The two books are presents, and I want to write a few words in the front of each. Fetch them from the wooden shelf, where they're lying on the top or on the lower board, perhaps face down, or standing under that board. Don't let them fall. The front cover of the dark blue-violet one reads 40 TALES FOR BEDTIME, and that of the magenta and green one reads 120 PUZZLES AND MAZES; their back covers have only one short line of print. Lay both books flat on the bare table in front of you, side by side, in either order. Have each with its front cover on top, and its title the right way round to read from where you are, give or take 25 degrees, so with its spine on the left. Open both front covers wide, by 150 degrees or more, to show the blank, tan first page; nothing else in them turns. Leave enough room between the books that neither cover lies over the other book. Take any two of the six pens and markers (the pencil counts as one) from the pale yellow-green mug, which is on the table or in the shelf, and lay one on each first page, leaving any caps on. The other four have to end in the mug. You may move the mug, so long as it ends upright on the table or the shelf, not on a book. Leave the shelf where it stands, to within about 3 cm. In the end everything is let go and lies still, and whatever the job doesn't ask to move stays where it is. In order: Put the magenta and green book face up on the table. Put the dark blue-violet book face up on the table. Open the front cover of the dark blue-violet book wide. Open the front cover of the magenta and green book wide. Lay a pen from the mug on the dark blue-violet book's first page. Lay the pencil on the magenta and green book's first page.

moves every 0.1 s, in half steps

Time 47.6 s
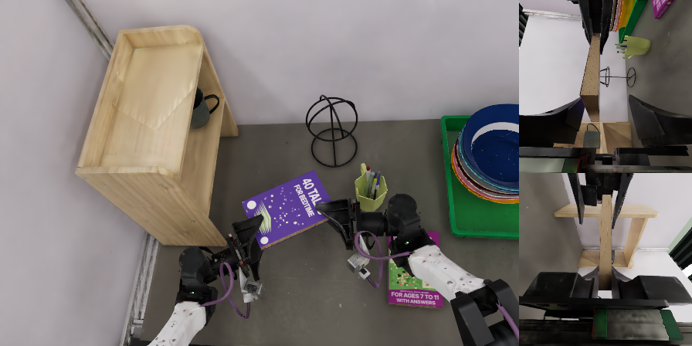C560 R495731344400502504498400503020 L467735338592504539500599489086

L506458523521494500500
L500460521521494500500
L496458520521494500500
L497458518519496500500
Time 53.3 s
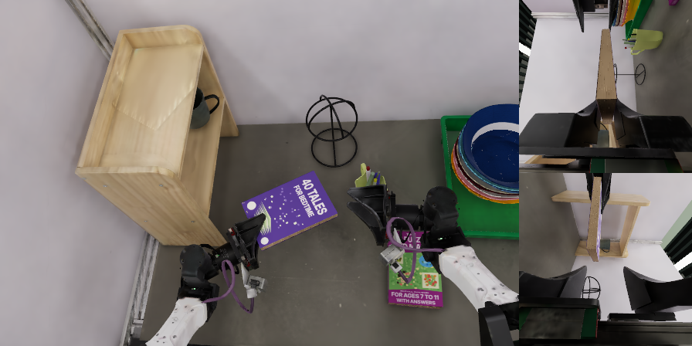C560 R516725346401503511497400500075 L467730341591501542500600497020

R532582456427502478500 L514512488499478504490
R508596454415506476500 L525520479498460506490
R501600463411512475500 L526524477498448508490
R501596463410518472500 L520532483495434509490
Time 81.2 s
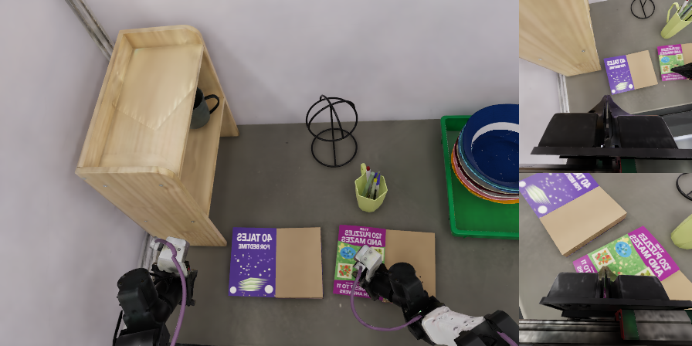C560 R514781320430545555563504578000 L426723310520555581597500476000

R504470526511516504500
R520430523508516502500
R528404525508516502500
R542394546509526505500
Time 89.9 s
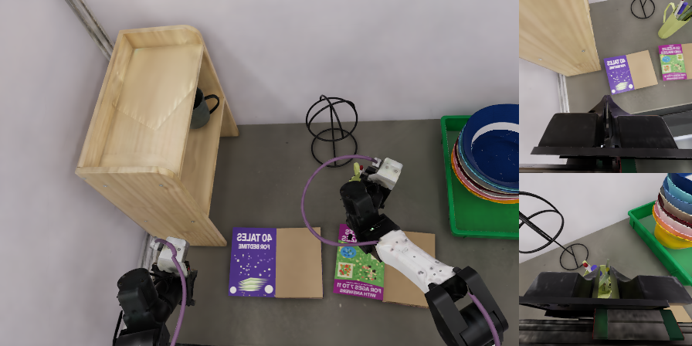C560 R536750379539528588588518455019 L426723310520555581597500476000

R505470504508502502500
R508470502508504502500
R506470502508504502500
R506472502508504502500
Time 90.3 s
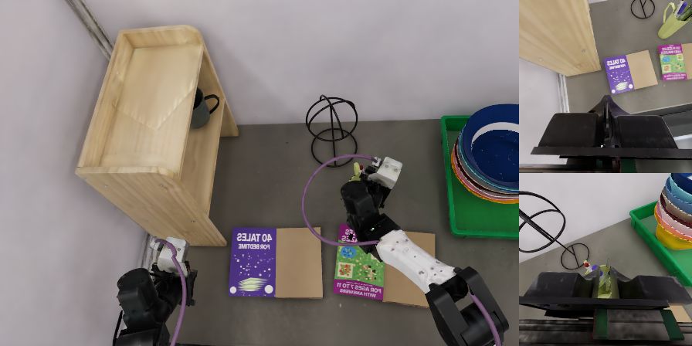C560 R536750379538528588588518456019 L426723310520555581597500476000

R506474502508504502500
R506476502508504502500
R504482501506504502500
R504490501
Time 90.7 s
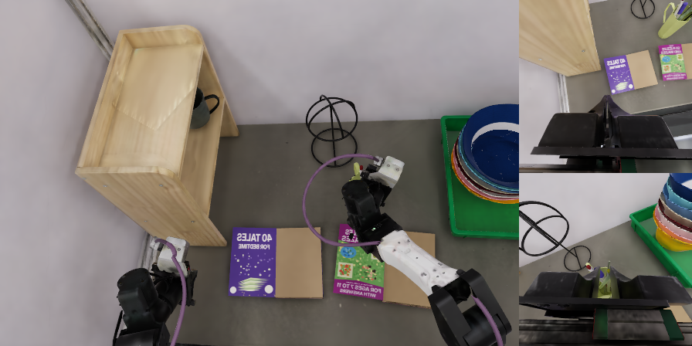C560 R536747380538526589588520457019 L426723310520555581597500476000

R504496501
R504498501
hold
hold
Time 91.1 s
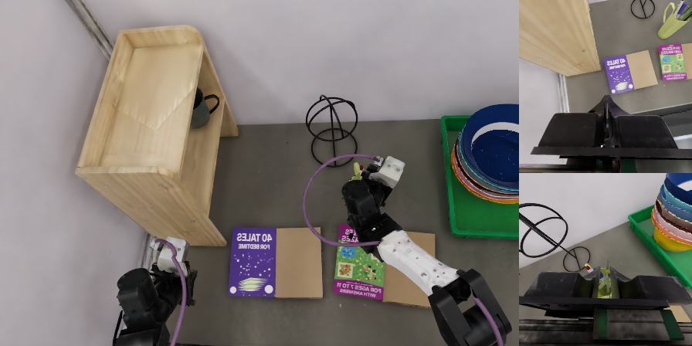C560 R537747379539526588587520456019 L426723310520555581597500476000

hold
hold
hold
R502504499506498506500
R506506495513496512500
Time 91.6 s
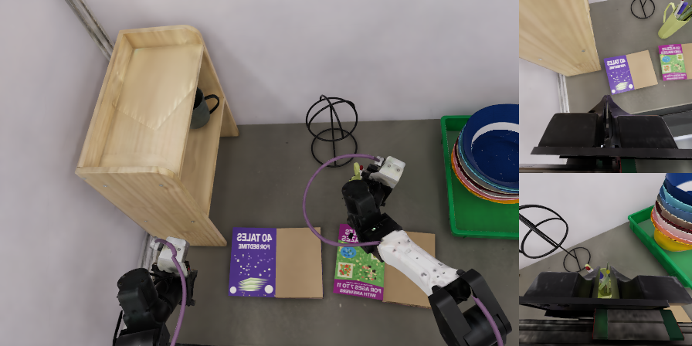C560 R537746380539525589587521456019 L426723310520555581597500476000

R509512490518494518500
R512516487519490520500
R507508490522488524500
R502502492523486526500
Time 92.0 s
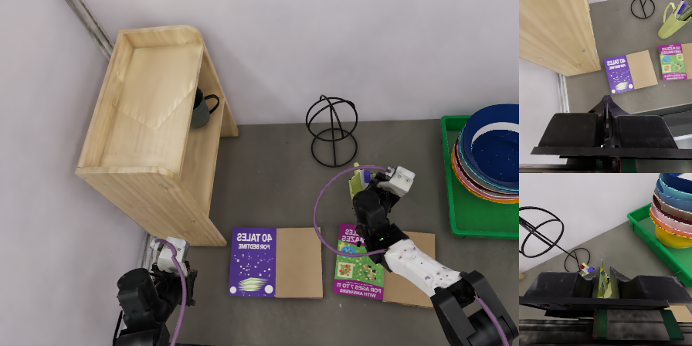C560 R540750377536521591586529459019 L426723310520555581597500476000

R492502498518488522500
R485506502514490517500
R482510505509492511500
R483522501504492507500
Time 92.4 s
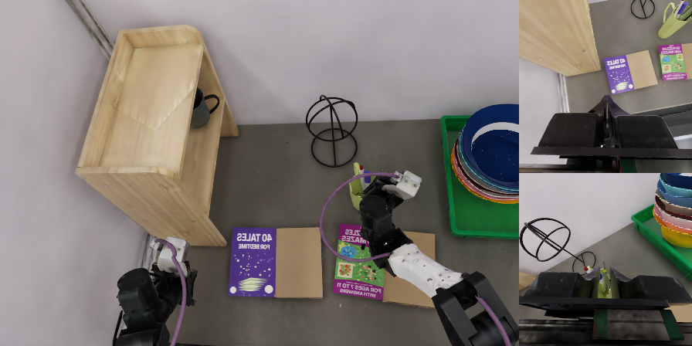C560 R540747377533516593584539463019 L426723310520555581597500476000

R485534500499492504500
R486546498496494501500
R484552497494494500500
R484558497492494500500
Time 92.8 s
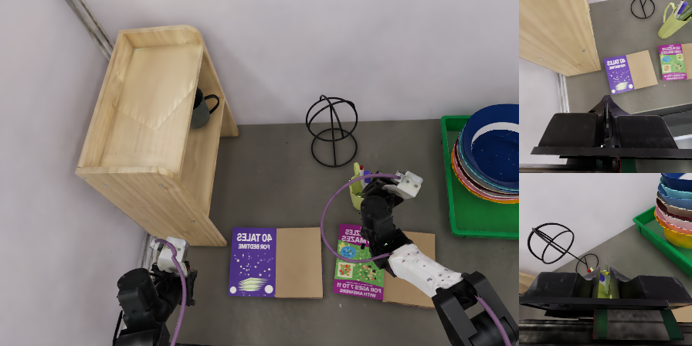C560 R540746378533514593584542464019 L426723310520555581597500476000

R486560498490494499500
R487560496490494499500
R487556496490494497500
R487554494490494497500
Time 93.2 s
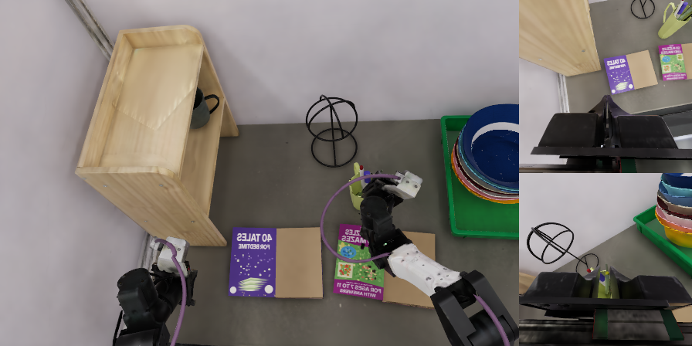C560 R540747378533514593583542464019 L426723310520555581597500476000

R487556494490494497500
R487556494490494497500
R487552494490494497500
R489532496492494498500
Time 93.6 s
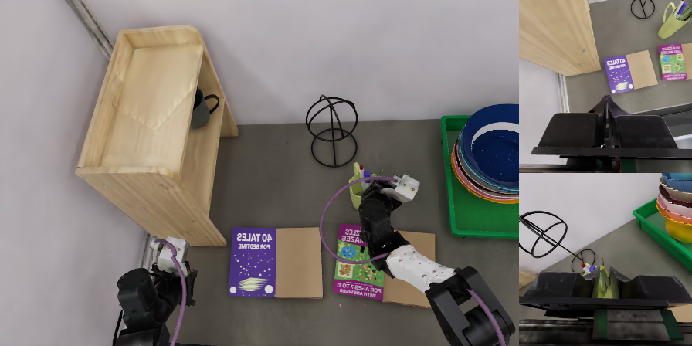C560 R539753377532517593585539464019 L426723310520555581597500476000

R490508499
R494496500
R496496501
R498496499
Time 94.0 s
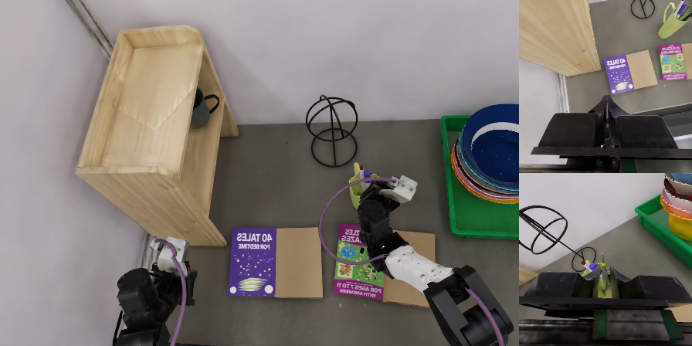C560 R538754377530517594585539465019 L426723310520555581597500476000

R500496500
R502496501
R502496501
R502496501
R502496501
R502496501
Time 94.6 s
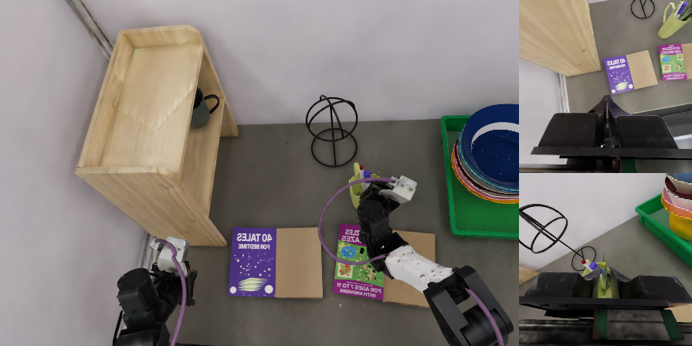C560 R538755377530518594585539465019 L426723310520555581597500476000

R502494501
R502492501
R502492501
R502492501
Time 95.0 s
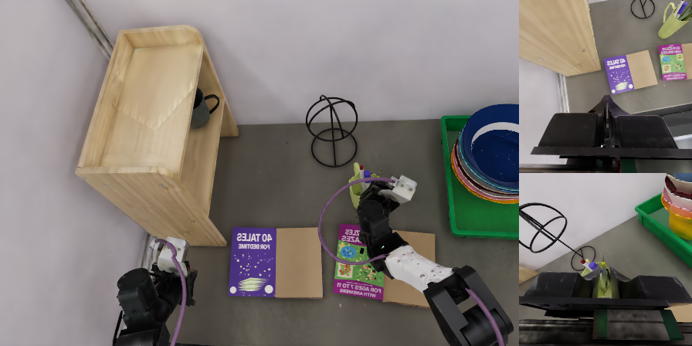C560 R538755377530518594585538465019 L426723310520555581597500476000

R502492501
R502492501
R502492501
R501490498
R500486494
R499484489
R498482485
R500484485
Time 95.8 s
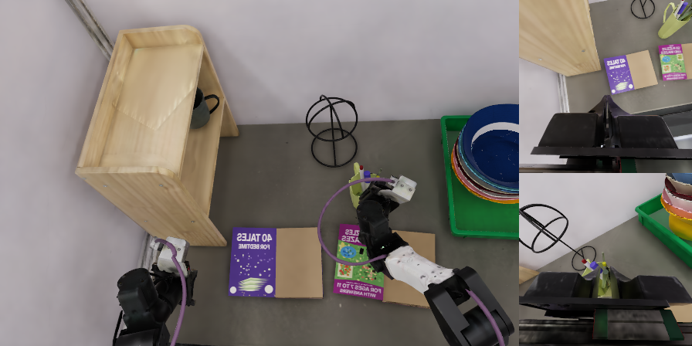C560 R537753377530518594585539465019 L426723310520555581597500476000

R502488488
R505498491
R505504491
R505504491
R505504491
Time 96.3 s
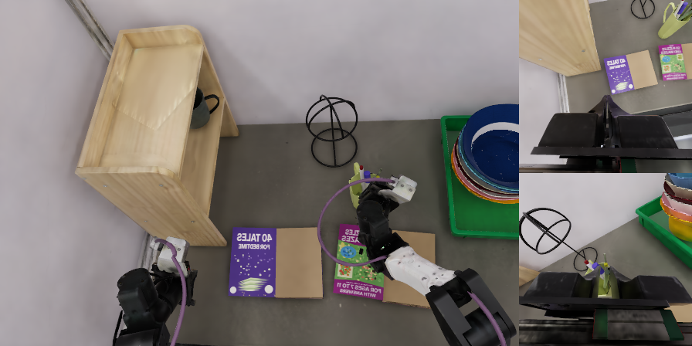C560 R537752376530517594585539465019 L426723310520555581597500476000

R505504491
R502502492
hold
hold
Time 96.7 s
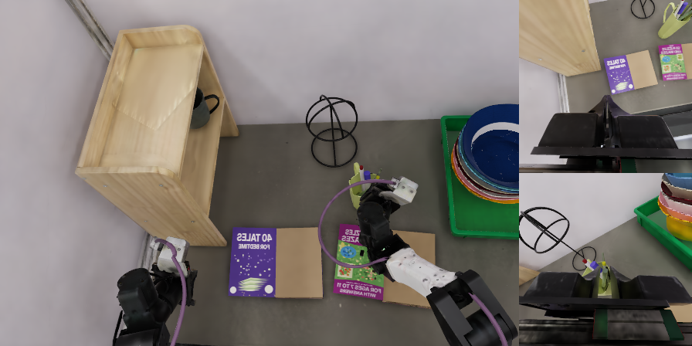C560 R538752375531518594585539465019 L426723310520555581597500476000

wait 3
R498504501
R497510503
R497508503
R497508503
R497508503
R497508503
R497508503
R497508503
R497508503
R499508504
R499508504
R499508502
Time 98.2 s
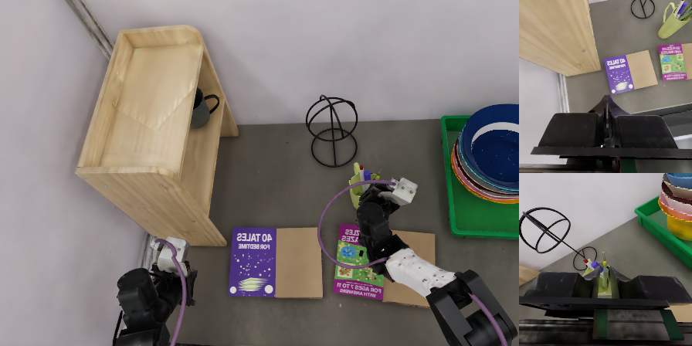C560 R537752375530517594585539465019 L426723310520555581597500476000

R499510502
R499506502
hold
hold
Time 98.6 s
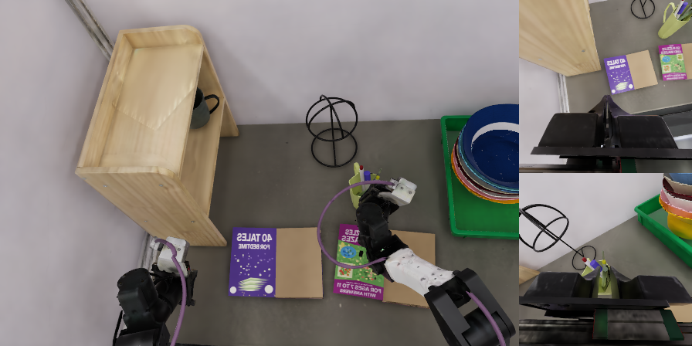C560 R537754375531518594585539465019 L426723310520555581597500476000

hold
hold
R500498500501500502480
R500498500501500502480
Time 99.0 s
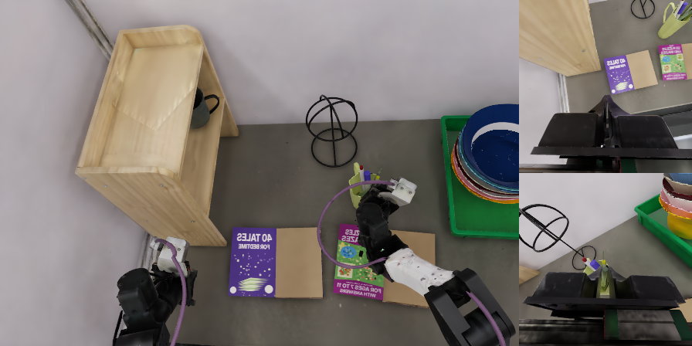C560 R537754375531518594585539465012 L426723310520555581597500476000

R500498500502500501488
R500498500500500500491
R500500500500500500491
R500500500500500500491
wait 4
R507486498
R511474497
R521452494
R530432492
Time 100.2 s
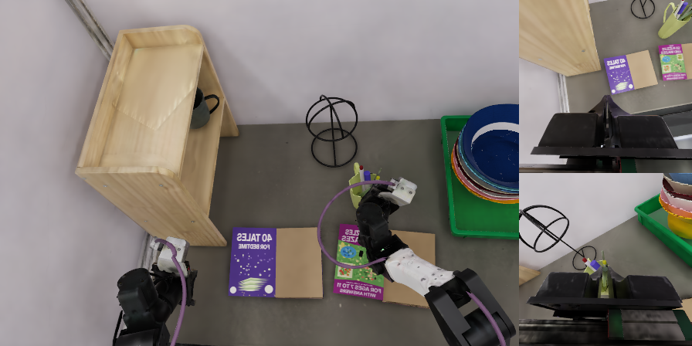C560 R537753375530518594585539465009 L426723310520555581597500476000

R536408490
R543392490
R545390491
R540392491
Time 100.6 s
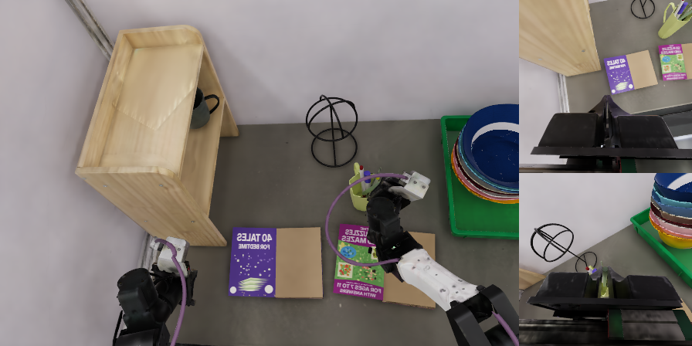C560 R543741374531517593584541464009 L426723310520555581597500476000

R531390493
R527388494
R519370493
R514354494
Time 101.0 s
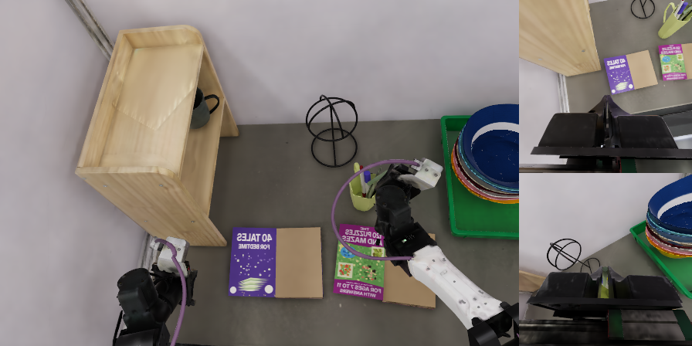C560 R545726374531517594584542465009 L426723310520555581597500476000

R511364491
R512382489495498496491
R514432483494498494491
R513468485492498493491
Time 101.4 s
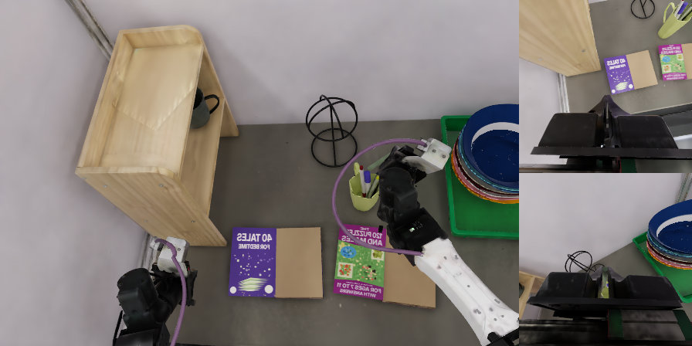C560 R545710375531516594584543465009 L426723310520555581597500476000

R511488485492498493491
R510484486495498496491
R510478488
R511472491
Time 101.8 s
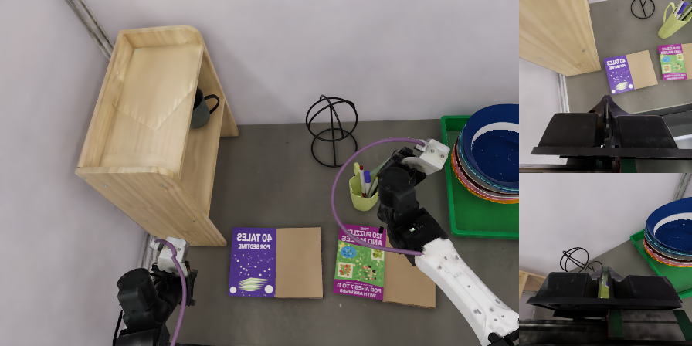C560 R545713374531519593585539464009 L426723310520555581597500476000

R509470492
R508468494
R506476495
R502490499
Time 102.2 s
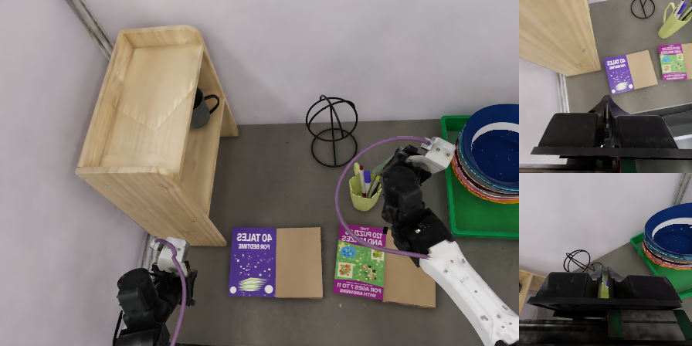C560 R547708373530517594585540465009 L426723310520555581597500476000

R499504502
R499510504
R499510504
R499510504
R499510504
R499510504
R499508504
R499508504
R499508504
R487518496491494489491
R475526486482486478491
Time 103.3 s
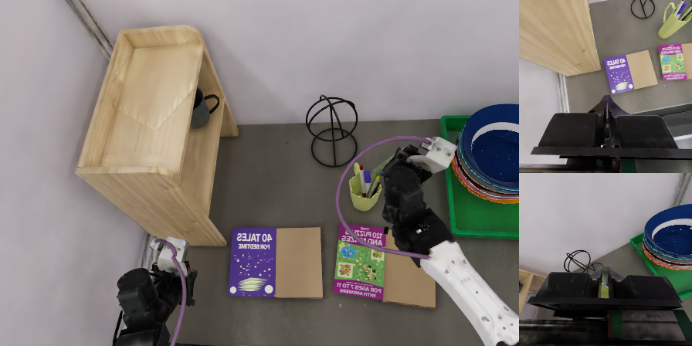C560 R547708373530518594585539465009 L426723310520555581597500476000

R458542474470476461491
R444552464460466448491
R428556455456458440491
R425560450455452436491
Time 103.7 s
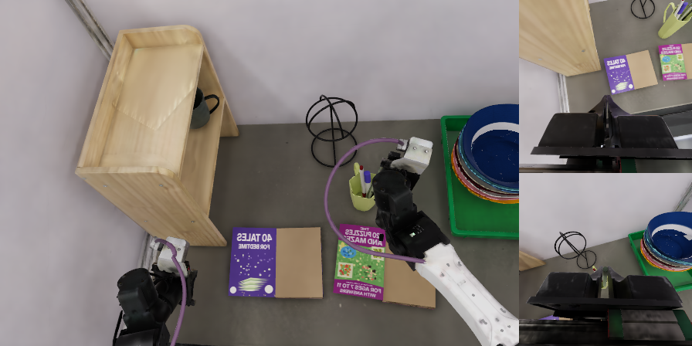C560 R540714368521527594596514474009 L426723310520555581597500476000

R430564449453450433491
R434568448454448432491
R434568450457446430491
R434566448458444431491
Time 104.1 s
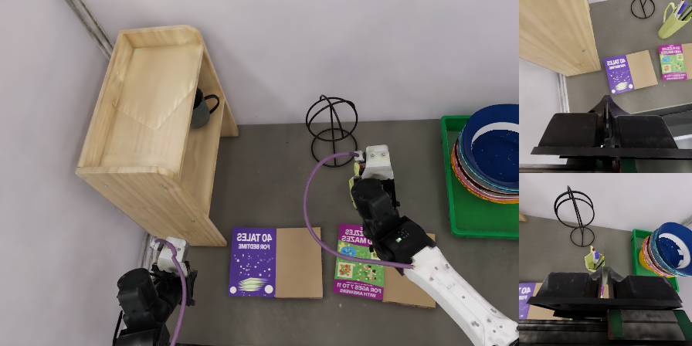C560 R530723361509542590598481499009 L426723310520555581597500476000

R435564447462442432491
R437562447464440434491
R437560447466438435491
R439558448467436438491
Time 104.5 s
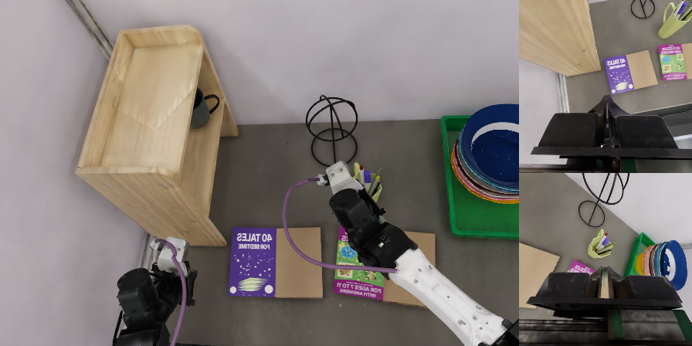C560 R521732353499556583584456530009 L426723310520555581597500476000

R437558447469434438491
R437558445471432439491
R437556445473430439491
R437556445474430442491
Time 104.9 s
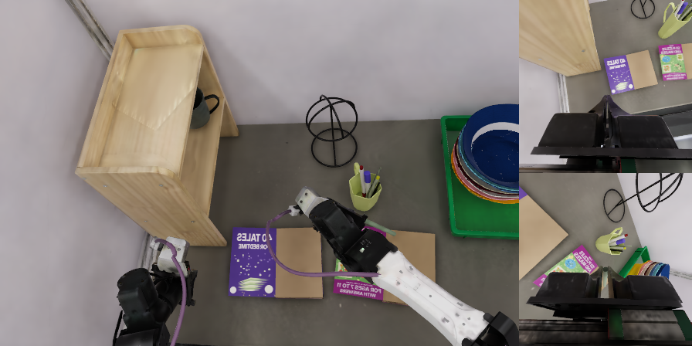C560 R512740346492568573555442560009 L426723310520555581597500476000

R439556446475428444491
R439556446475428444491
R439556446477426447491
R439556446477424447491
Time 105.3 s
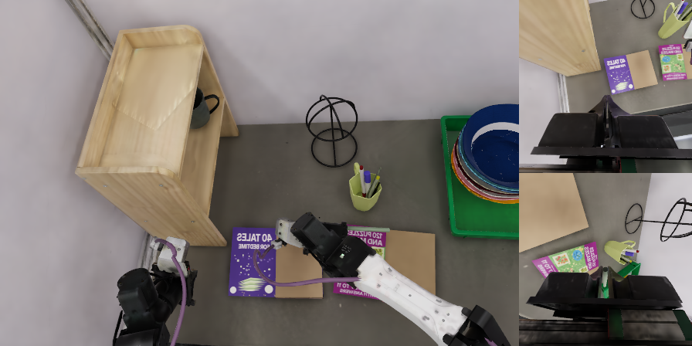C560 R504748339487578561516441579009 L426723310520555581597500476000

R440556442478422449491
R440556442478420449491
R441556440477420451491
R441556440477418453491
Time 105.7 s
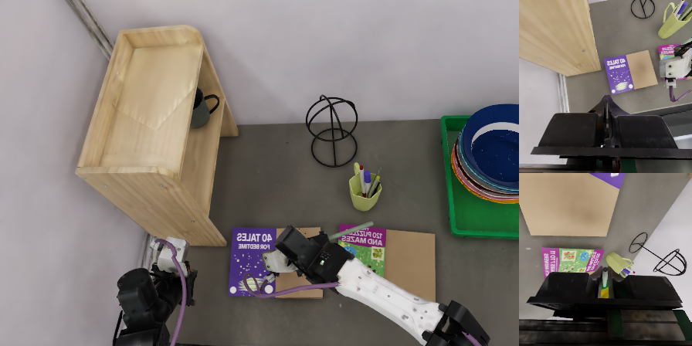C560 R495755332485587547474450583009 L426723310520555581597500476000

R443556439476418455491
R446558437476416455491
R447558435476416457491
R447560434475414459491
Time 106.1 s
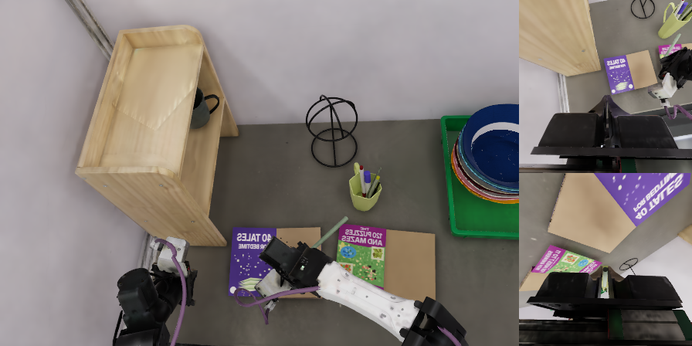C560 R487762326487593534436466569009 L426723310520555581597500476000

R448560432475414459491
R448562430474412461491
R456562432474420463491
R466564435473428465491
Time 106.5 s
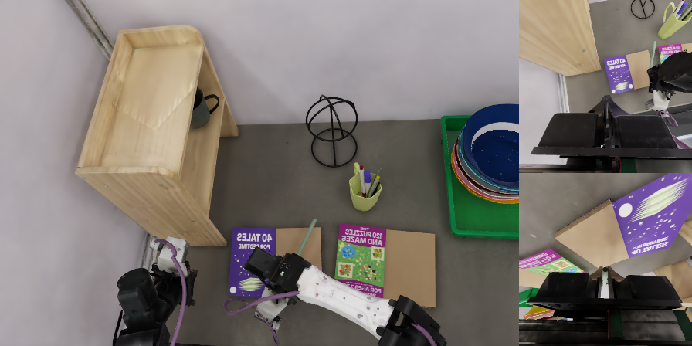C560 R478770320491597521411483542009 L426723310520555581597500476000

R485560445476446470491
R500558454479462475491
R512554460482478478491
R515552465485486481491
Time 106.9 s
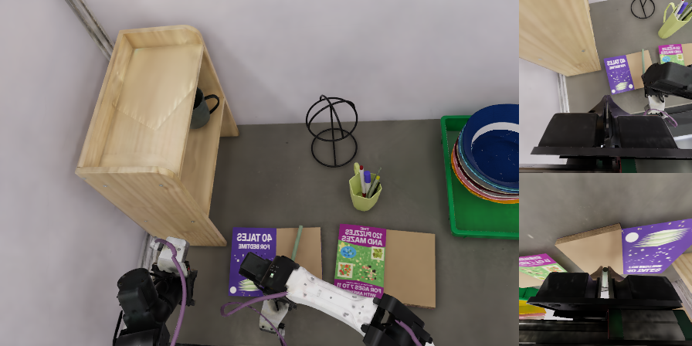C560 R476777317497599513404493527009 L426723310520555581597500476000

R514552469484492483491
R516554469486494483491
R515542471488496486491
R515528473489496488491
